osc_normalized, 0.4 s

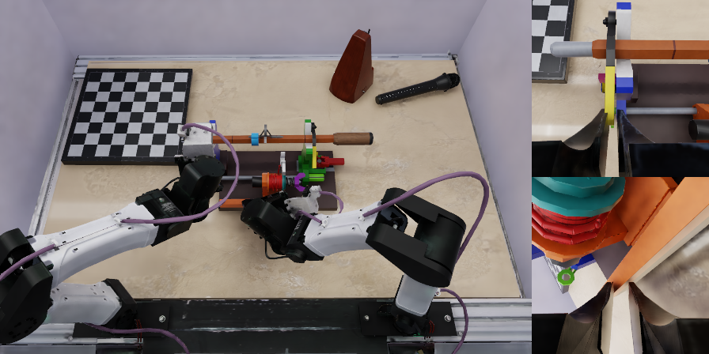R 253 32 43, 77 22 -59, -52 -33 -79, 15. L 306 129 142, 91 2 -41, 2 -100 0, 7. Camera -165 -13 957, 48 1 -88, 0 -100 -1

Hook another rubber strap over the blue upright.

[-0.001, 0.000, 0.001, 0.000, 0.000, 0.000, 0.68, -0.002, 0.001, 0.002, 0.010, 0.000, -0.008, 1.00]
